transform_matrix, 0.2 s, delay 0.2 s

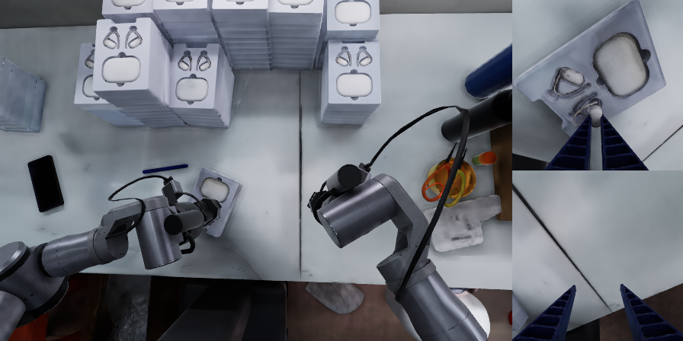R 308 -352 122, 0 0 -100, -50 -86 0, 60. L 303 -46 63, 11 -11 -99, 61 -78 16, 13. Camera 328 -237 868, 12 9 -99, 2 -100 -9
right matrix: 0.864 -0.504 0.000 0.308 -0.504 -0.864 0.002 -0.352 -0.001 -0.002 -1.000 0.122; gripper: 0.060
left matrix: 0.786 0.607 0.113 0.303 0.617 -0.779 -0.108 -0.046 0.022 0.155 -0.988 0.063; gripper: 0.013

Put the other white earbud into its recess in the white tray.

right matrix: 0.863 -0.504 0.000 0.308 -0.504 -0.863 0.002 -0.352 -0.001 -0.002 -1.000 0.122
left matrix: 0.789 0.604 0.112 0.302 0.614 -0.782 -0.109 -0.048 0.022 0.154 -0.988 0.053; gripper: 0.008
